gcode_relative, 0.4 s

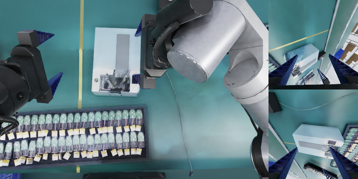R 458 -72 133, 21 26 -94, -98 3 -21, 100. L 450 133 155, 62 -23 -75, 78 5 63, 100. Camera 279 -46 699, 16 -3 -99, -1 -100 3

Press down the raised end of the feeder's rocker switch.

T1 G91 G1 X-1.3 Y-35.0 Z47.3 A0.0 B0.0 C0.0 S100.2
T2 G91 G1 X0.0 Y0.0 Z0.0 A0.0 B0.0 C0.0 S100.6
